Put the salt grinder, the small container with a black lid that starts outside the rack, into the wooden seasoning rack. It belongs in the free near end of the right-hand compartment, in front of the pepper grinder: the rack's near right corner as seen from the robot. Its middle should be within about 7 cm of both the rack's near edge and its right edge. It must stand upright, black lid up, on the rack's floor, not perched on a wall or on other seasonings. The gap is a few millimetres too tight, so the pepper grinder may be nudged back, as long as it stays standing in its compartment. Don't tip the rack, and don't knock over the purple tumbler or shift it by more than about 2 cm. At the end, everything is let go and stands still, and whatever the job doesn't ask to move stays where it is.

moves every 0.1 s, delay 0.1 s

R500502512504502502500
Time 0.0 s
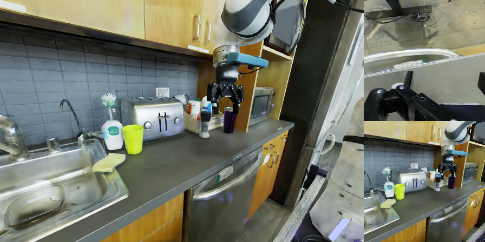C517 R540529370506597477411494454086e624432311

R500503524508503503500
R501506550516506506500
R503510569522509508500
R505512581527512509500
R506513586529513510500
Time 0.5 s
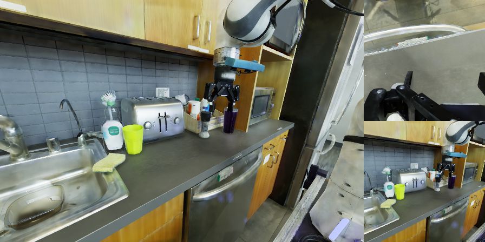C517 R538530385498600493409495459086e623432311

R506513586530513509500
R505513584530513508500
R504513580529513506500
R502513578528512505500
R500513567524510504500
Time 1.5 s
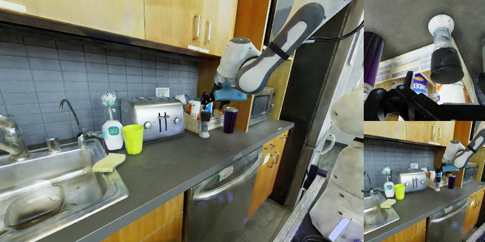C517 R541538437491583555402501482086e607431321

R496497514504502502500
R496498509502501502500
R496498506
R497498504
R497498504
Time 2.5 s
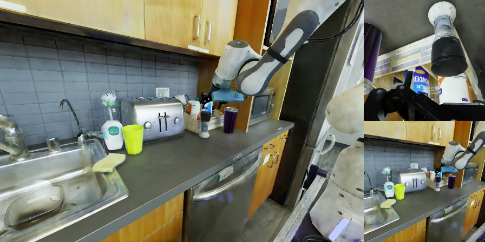C517 R540537442491580559401500485086e605431325

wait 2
R498506498500495499500
R497513497499491499500
R495525499498487499500
R495535501497484498500
R497536505497487499500
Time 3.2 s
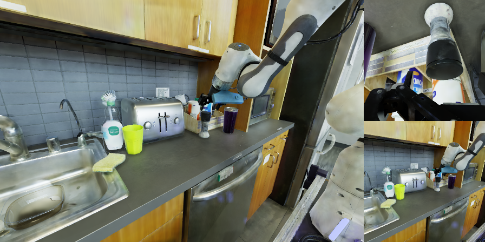C517 R538540441486580558403500477086e605431328

R496531508497492499500
R493523511498496500500
R491517512
R491512511
R494510510
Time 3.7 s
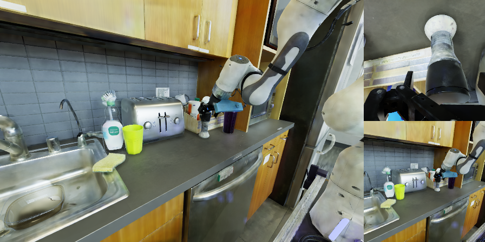C517 R538551444482582555406501467086e606432341

R496508509
R498507508
R500505506
R501503504
R503501503500501498460
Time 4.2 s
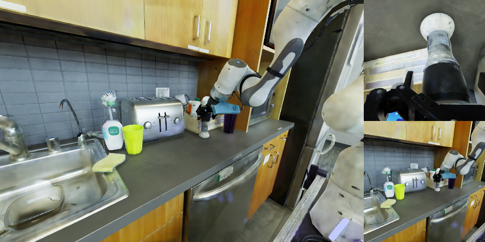C517 R535554446480582554406499466086e607434347

R503500503501501498460
R504500503501501498460
R504500502501501498460
R503500502500501498460
R502500501500501499460
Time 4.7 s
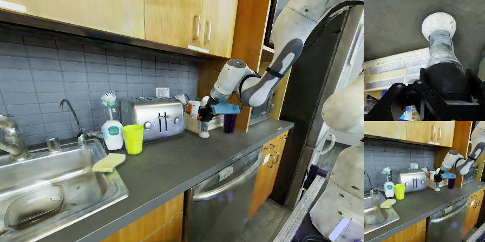C517 R536554446480582554406499467055e607434348

R501500500500501499460
R501500500500501499460
R501500499500501499460
hold
hold
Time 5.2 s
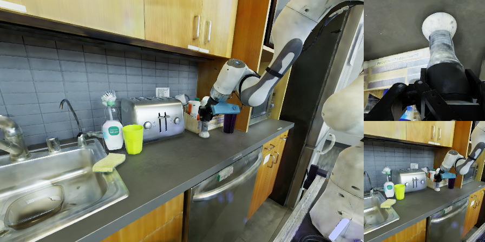C517 R536554447482582554405500468054e607434348

hold
hold
hold
hold
hold
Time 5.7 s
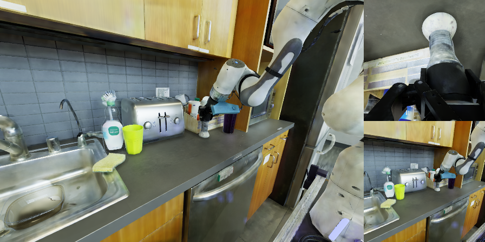C517 R536554447482582554405500468054e607434348

hold
hold
hold
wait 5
R501497500
R501493500
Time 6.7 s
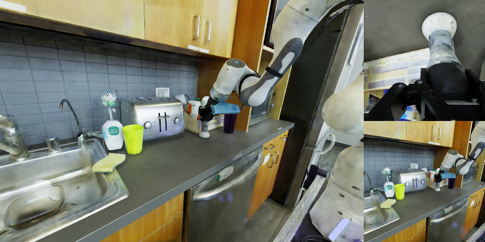C517 R536554446482582554405501468054e607434347

R501485501
R500478501
R499471502
R498465502503499501490
R499462503504498501490
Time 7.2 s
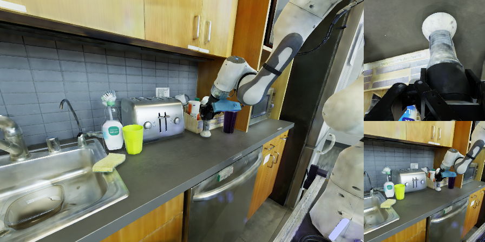C517 R538551446483584552405500469054e606433343

R501461503504498501490
R504457504504498501490
R506454505503498501490
R513446507503498501490
R518439508503498500490
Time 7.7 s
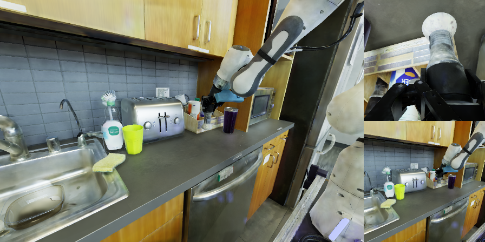C517 R539539447482583552405499467054e607431332

R528432511503497500490
R536429513502496500490
R538434514502495500490
R535440515502495500490
R525453514501495500490
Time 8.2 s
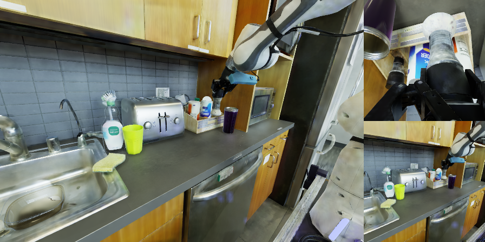C517 R554517450479582553407499464054e615430318

R516464513501496499490
R506476511501497499490
R500484510
R496488510
R496489510
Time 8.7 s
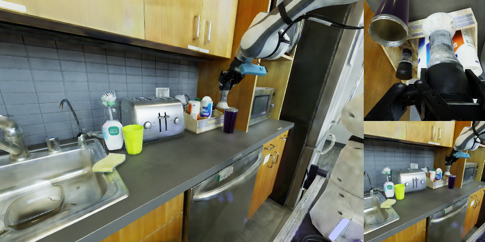C517 R559510451478582552408499462054e620431313

R496489511
R497489511
R497491510
R498494509
R498499507
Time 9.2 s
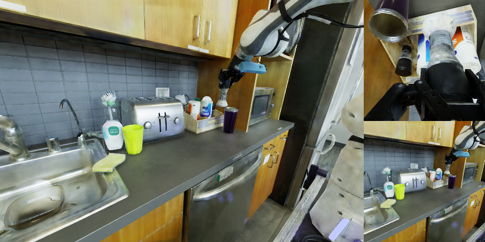C517 R558507452477582553408500461054e619431314

R499502505
R500503503
R500502501
hold
hold
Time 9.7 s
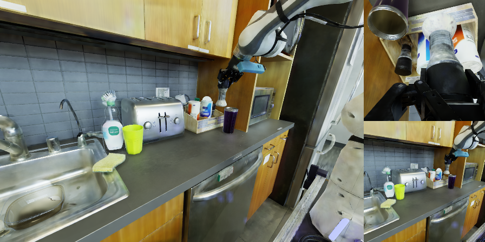C517 R558508453478582552408500461054e619431316

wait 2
R504499510
R506499521501501500490
R511499542500502500490
R513501561500503500490
R515503578500504500490
R516505588500504500490
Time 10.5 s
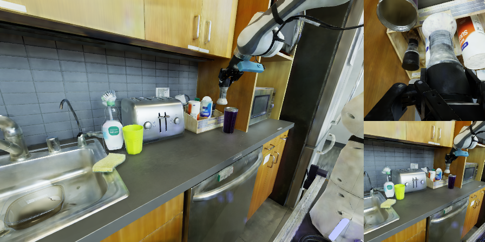C517 R562506463479582553407500463054e617430322

R514507592500504500490
R513508593500504501490
R506523576499503501490
R500538560
R494550539
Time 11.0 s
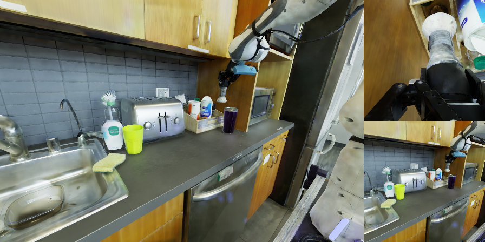C517 R569509492482582555405502467054e610433345

R491555525
R491551517
R492545511
R493535507
R495528504
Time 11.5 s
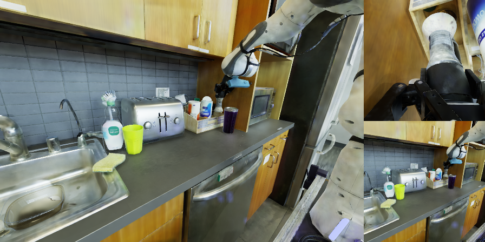C517 R567528500483583553405502467054e605439359

R497528502
R499530501
R500537500
R500542498
R501540497
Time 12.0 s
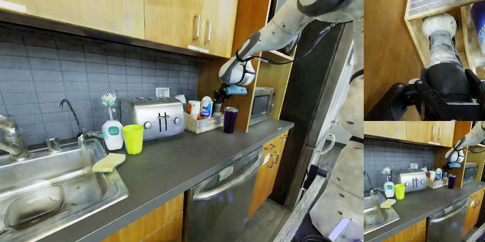C517 R566538501483583553406501467054e603442364

R501535497
R501528497
R501522497
R500514496
R500509496
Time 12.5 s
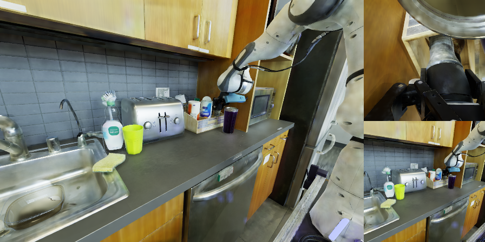C517 R566549502483583553406501467054e602445370

R499505495
R500503495
R500503495
R500503495
R500503495
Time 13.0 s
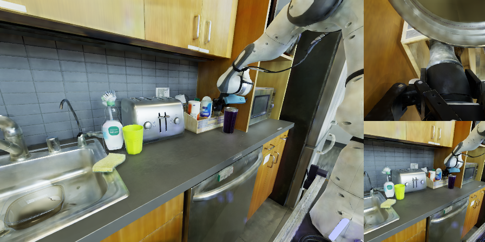C517 R566551502482583554406501467054e602446370

R500502496
R500501497
R501499498
R501499499
R501498499
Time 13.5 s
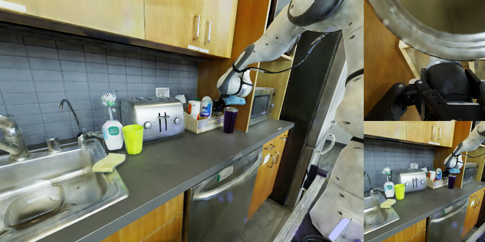C517 R566551501482582554405500468054e602446370

R500498499
R500498499
R500498499
R500498499
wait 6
R500501499500500500514
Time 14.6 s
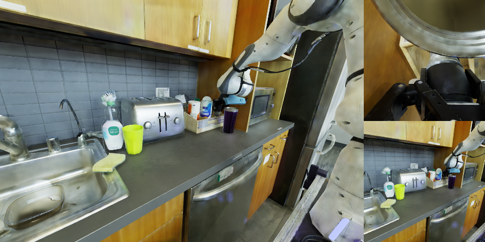C517 R566551501482582554405500468054e602446370

R500501499500500500511
R500500500500500500511
R500501500500500500505
R500504499
R500506499
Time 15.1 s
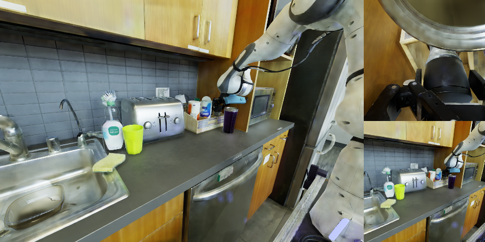C517 R566550501481581555405500468065e602445369

R500506499
R500504500
R500503501
R500502501
R499502502
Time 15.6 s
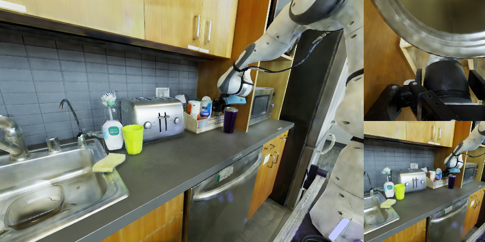C517 R566551500482582554405500468064e603445369

R501493496
R503484490
R506466476
R509449463
R510440454499500500522
R510437448498500499522
R510449452498501500519
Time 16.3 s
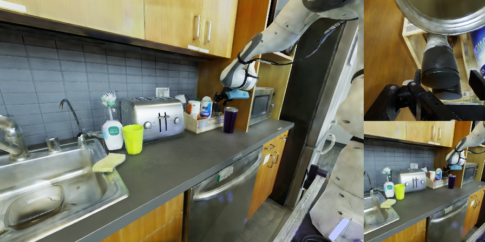C517 R567538494481581556406501467071e605440360

R510462459498502500510
R508480471
R507492482
R505498490
R504500494
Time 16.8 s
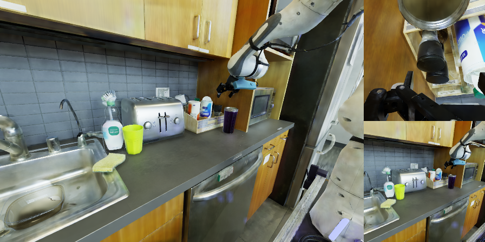C517 R569527484481581555406500467086e609433346

R503498496
R502497497
R502497497
R501497498
R501497498
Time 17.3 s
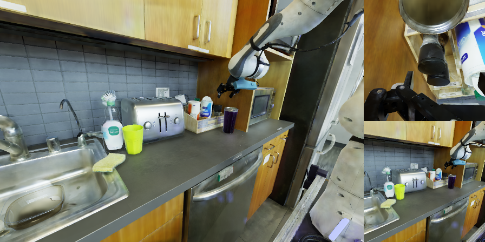C517 R570527483482582555405500468086e610433345

hold
hold
hold
hold
hold
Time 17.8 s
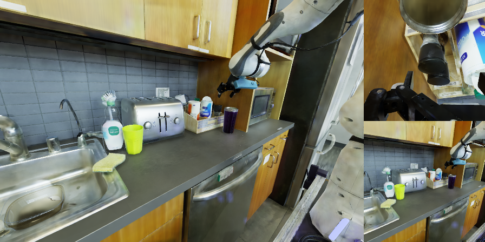C517 R570526482482582554405500468086e610433344

hold
hold
hold
hold
hold
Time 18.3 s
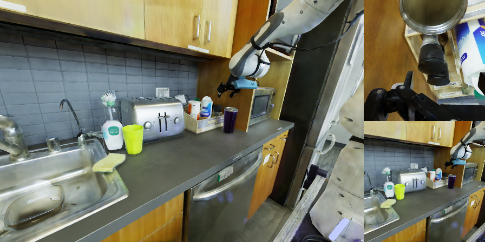C517 R570526482482582554405500468086e610433344

hold
hold
hold
hold
hold
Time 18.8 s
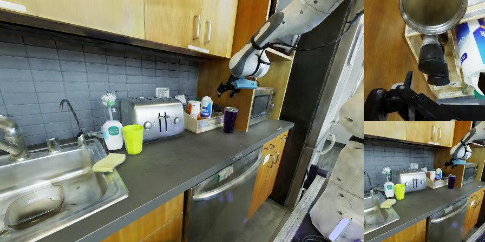C517 R570526482482582554405500468086e610433344

done
